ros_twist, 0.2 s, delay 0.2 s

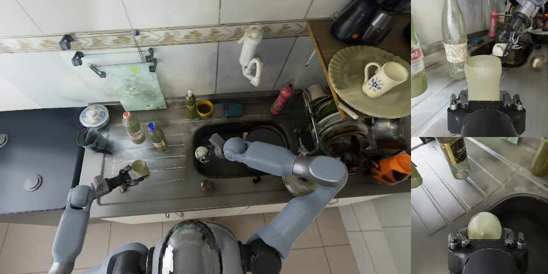R 479 -36 190, 27 48 -83, 79 -61 -10, 73. L 402 266 207, 46 -78 -42, -86 -51 0, 65. Camera 70 -37 1266, 43 -2 -90, -7 -100 -1

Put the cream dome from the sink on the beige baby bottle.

right_twist: {linear: {x: -0.108, y: 0.234, z: 0.155}, angular: {x: 0.13, y: -0.22, z: 0.49}}
right_gripper: {position: 0.058}
left_twist: {linear: {x: 0.000, y: 0.000, z: 0.000}, angular: {x: 0.00, y: 0.00, z: 0.00}}
left_gripper: {position: 0.050}
